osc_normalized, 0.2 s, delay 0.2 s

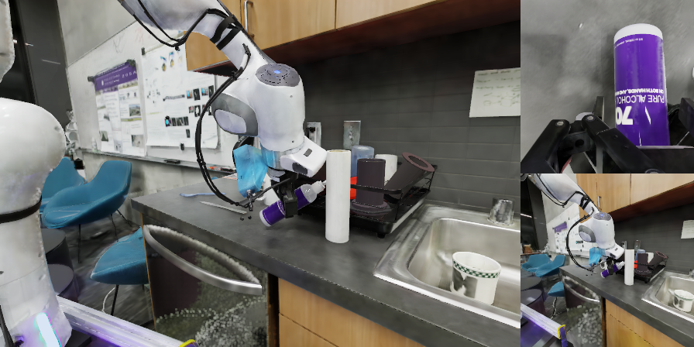R 419 -325 191, 54 13 -83, 73 42 54, 72. Camera -178 -491 394, 91 36 -19, 36 -93 -3

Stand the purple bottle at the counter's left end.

[0.002, 0.002, -0.002, -0.005, 0.002, -0.003, 0.71]
